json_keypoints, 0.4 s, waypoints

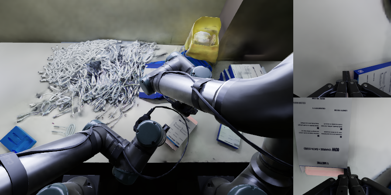R 385 -179 19, -5 3 -100, 63 77 -1, 1. L 244 -54 39, 19 -18 -96, 71 -65 27, 2. Camera 87 13 757, 46 0 -89, 1 -100 0
{"right": {"points": [391.0, -182.1, 138.3, 378.9, -186.5, 18.6, 392.0, -170.6, 18.4]}, "left": {"points": [221.2, -32.0, 155.1, 251.9, -61.2, 42.3, 236.4, -47.0, 36.5]}}

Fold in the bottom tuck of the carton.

{"right": {"points": [391.1, -182.0, 138.4, 379.2, -186.3, 18.6, 391.9, -170.8, 18.5]}, "left": {"points": [238.3, -48.3, 156.4, 259.4, -68.2, 38.5, 232.4, -43.3, 35.2]}}
